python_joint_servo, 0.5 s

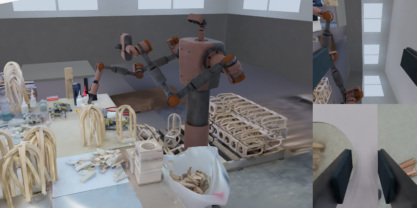R joints 151 -65 -111 -50 42 84 3, 696 -434 198, 39 16 -91, -3 -98 -19, 26. L joints -145 -99 112 -94 -79 69 -62, 522 -35 689, 1 -100 0, -1 0 100, 78. Camera 938 1742 964, -32 -88 -34, -94 34 0
right.servo_j([2.641, -1.126, -1.930, -0.872, 0.732, 1.471, 0.052])
right.gripper.move(0.026)
left.servo_j([-2.526, -1.725, 1.946, -1.634, -1.382, 1.206, -1.073])
left.gripper.move(0.078)

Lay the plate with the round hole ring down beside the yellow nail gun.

right.servo_j([2.541, -1.321, -1.882, -0.579, 0.430, 1.150, -0.057])
right.gripper.move(0.000)
left.servo_j([-2.523, -1.728, 1.948, -1.632, -1.384, 1.206, -1.072])
